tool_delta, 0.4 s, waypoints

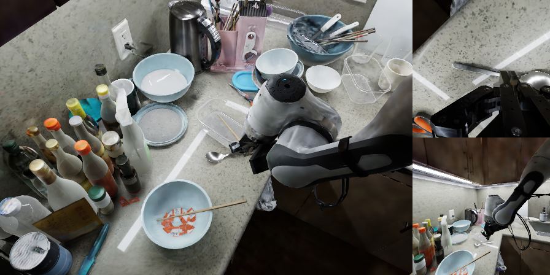R 119 707 441, -7 98 19, -93 0 -36, 5. Camera 790, 0 82 57, 100 0 0

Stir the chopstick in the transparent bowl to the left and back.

R498499500500500500498
